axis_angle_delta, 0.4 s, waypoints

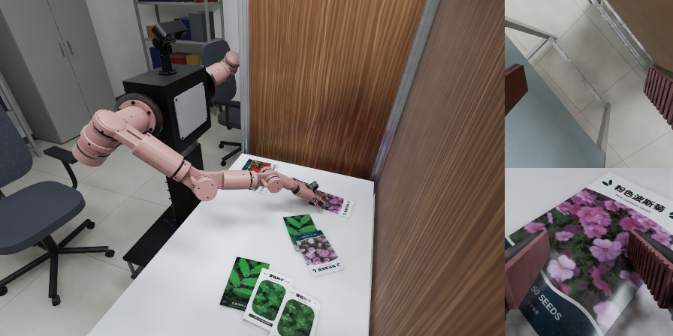R 623 40 18, 69 46 -56, 56 -83 0, 61. L 358 502 325, 30 -2 -95, -66 -73 -19, 81. Camera 620 -878 775, -28 78 -56, 94 34 0

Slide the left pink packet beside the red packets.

right position: -4.4 -1.5 -0.3; rotation: -0.15 0.20 0.97 12.7; gripper: 6.1
left position: 0.0 0.0 0.0
